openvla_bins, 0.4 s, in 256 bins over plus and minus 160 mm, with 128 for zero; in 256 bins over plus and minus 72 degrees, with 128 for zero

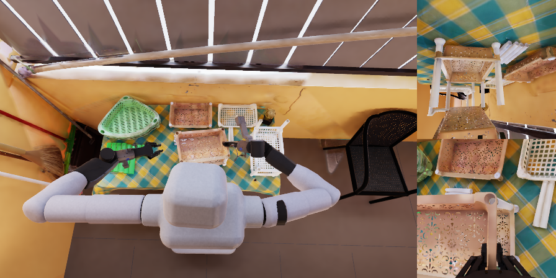R 93 22 1165, -48 -5 87, 87 -2 48, 13. L -258 49 1120, 81 -16 56, -37 -88 28, 25. Camera 1309, 1 -31 -95

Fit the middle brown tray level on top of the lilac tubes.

126 130 134 128 129 127 0 128 128 128 128 128 128 93
